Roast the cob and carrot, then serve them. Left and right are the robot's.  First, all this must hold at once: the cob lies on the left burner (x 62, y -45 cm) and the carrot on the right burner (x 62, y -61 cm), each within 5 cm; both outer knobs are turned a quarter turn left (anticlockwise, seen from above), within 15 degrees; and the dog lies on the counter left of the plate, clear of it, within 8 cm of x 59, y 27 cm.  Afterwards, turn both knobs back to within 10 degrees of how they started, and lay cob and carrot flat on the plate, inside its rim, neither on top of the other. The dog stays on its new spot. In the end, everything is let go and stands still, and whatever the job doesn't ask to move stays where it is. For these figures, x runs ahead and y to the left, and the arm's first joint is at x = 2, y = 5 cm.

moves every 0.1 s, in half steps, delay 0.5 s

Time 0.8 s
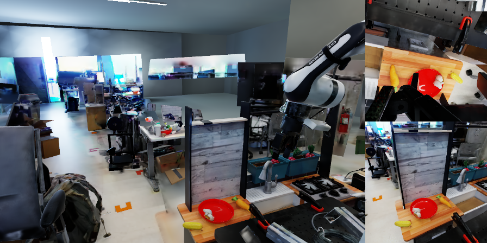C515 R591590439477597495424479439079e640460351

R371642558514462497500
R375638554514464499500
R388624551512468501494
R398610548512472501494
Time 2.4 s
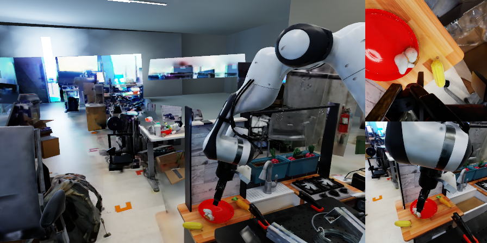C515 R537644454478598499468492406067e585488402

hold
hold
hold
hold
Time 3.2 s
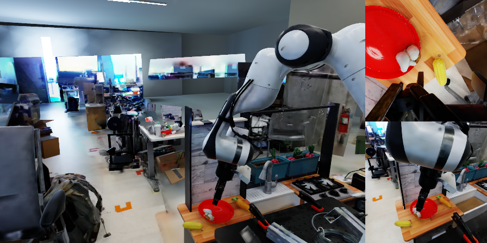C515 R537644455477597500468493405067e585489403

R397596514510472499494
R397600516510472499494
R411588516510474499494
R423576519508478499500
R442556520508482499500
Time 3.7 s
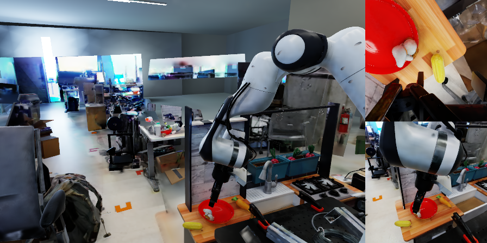C515 R531647455476597500473494404067e582493405

R456542518506486497500
R473526515506490497500
R487514509504492496500
R497506506504494496500
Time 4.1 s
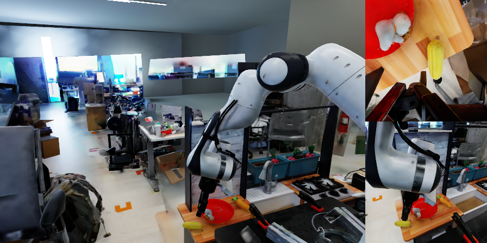C515 R517660456475597501484497401060e574505407

R501502506504494496500
R502502504504494496500
R504502504502494496500
R504502502502496496500
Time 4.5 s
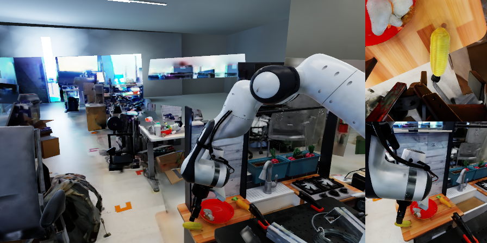C515 R510666457474596501489498401059e571513408

R504502500
hold
hold
hold
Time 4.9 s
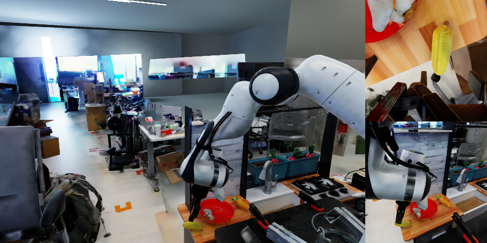C515 R510666458474596502491499400059e571514408

hold
hold
hold
hold
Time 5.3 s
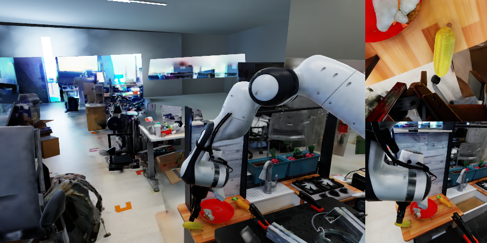C515 R510666458475597503493501400059e570514408

hold
hold
hold
hold
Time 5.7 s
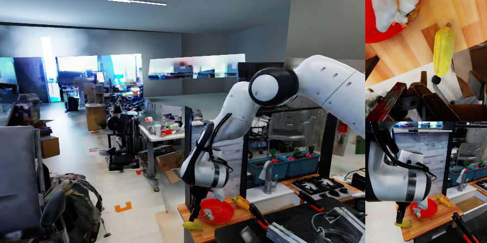C515 R510666458475597503492501400059e570514408

R502518500
R506540499500502500500
R506560501
R502574502
R494572505
R489566509
R485550511504502504500
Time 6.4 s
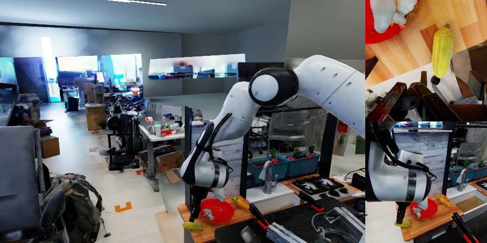C515 R511667458476597502492500400059e570515408

R485538511504502504500
R485524511505502506500
R487514509504502504500
R489508509504502504500
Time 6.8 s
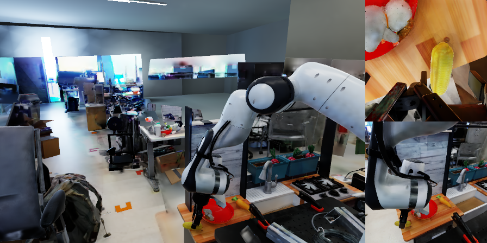C515 R513676456477597500492498400059e569521409

R491504507504502504500
R493504507504502504460
R492506505504502504460
R494506505504502504460
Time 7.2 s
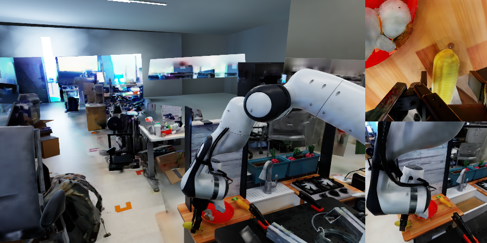C515 R512681457477597500491498400059e568526410

R496506502502500502460
R498504502502500500465
R500502502500498500474
R502502500500498500475
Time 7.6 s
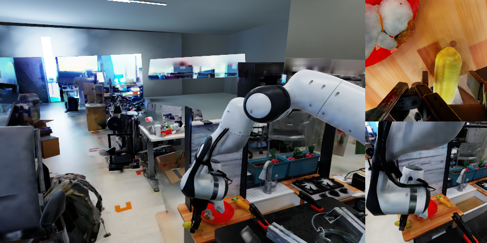C515 R511681458476597501491499400051e568527411

R504502500500498500475
hold
hold
hold
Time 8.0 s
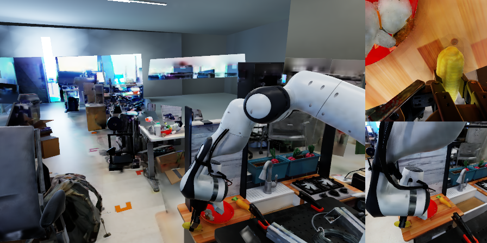C515 R510682458475597502490500400026e569528411

hold
hold
hold
R506476499
R508448501
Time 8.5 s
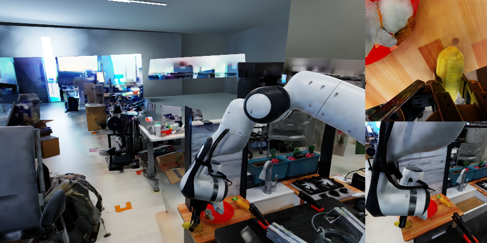C515 R510682458475597502491500400026e569528411

R541416510500504498490
R574386515500508498490
R613390521496534496490
R639406521494560497490
R664430519490576497490
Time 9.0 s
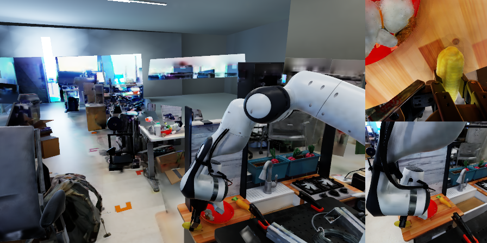C515 R510681458475597502491500400026e569527412

R676448517490580497490
R681458519490580497490
R681460523492580499490
R677460525492578499490
